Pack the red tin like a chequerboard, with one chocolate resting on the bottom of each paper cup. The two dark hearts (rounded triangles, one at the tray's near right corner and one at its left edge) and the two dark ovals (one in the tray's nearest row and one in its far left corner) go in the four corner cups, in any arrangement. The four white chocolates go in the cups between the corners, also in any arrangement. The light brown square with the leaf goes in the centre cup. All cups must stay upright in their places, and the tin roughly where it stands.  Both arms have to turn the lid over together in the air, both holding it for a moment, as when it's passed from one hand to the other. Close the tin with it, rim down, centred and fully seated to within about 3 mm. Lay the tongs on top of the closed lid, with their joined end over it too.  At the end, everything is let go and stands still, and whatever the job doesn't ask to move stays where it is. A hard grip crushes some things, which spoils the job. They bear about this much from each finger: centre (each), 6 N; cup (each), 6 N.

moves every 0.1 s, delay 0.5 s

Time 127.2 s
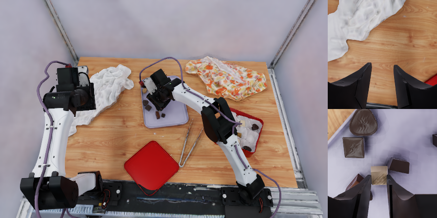C559 R493739395459586530557499582023 L427688367496577563600500507032

R537482488501496498490
R534483487501495498490
R534481484501494498490
R542480480500494498490
R535478483501495499490
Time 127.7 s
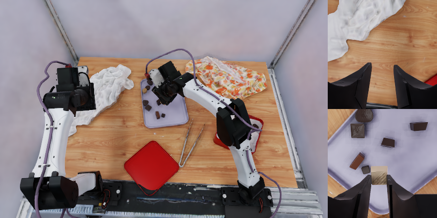C559 R504722392457583535558496581023 L427688367496577563600500507032

R536478484502495499490
R537483482501495498490
R542488478499494497490
R535487481500495498490
R537487482500495498490
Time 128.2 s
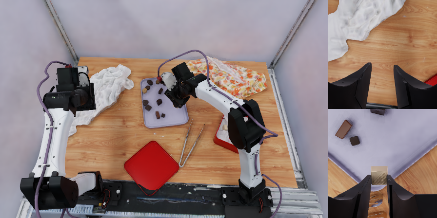C559 R518721388461586532557496582023 L427688367496577563600500507032

R537488480500494498490
R542490477499494497490
R535490480499494498490
R536490479499494497490
R536491478499493497490
